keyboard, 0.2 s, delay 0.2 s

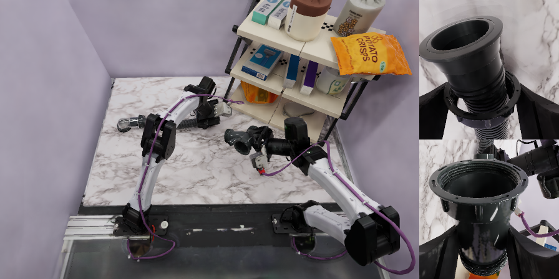R 150 747 435, -83 44 34, -30 -87 40, 48. L -22 906 624, 34 93 15, 3 15 -99, 67. Camera 940, 0 87 50, 100 0 0

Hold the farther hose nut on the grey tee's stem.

R> x44 L> d1 f1 w1 q3 l3 x41
